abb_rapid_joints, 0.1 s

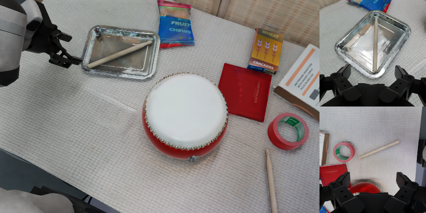R joints 0 -41 -1 -153 0 113 45, 337 -258 312, 2 1 -100, -100 3 -2, 85. L joints 3 5 26 -147 -74 141 88, 444 407 111, 47 -39 -79, -63 -77 0, 85. Camera 106 -24 783, 37 16 -91, 41 -91 0
T_ROB_R: MoveAbsJ [-0.2,-40.6,-1.0,-152.5,-0.3,113.3,45.3], vmax, fine, tool0;
T_ROB_R: g_MoveTo 85.0;
T_ROB_L: MoveAbsJ [3.0,5.2,26.2,-146.6,-74.2,141.4,87.6], vmax, fine, tool0;
T_ROB_L: g_MoveTo 84.7;

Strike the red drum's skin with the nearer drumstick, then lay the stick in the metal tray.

Stop;
